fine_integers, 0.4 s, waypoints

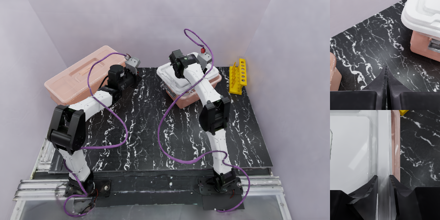R 485 -238 199, 45 -72 -53, -84 -55 3, 18. L 512 73 187, 79 -55 -27, -57 -82 0, 0. Camera -153 -28 897, 54 -3 -84, -2 -100 2
48512,-23757,19930,21131,-11197,11445,1782,51225,7325,18717,21500,-6731,16197,0

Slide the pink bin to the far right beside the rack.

47975,-24801,20172,20251,-11071,11644,328,51112,7147,18638,21487,-6745,16105,0
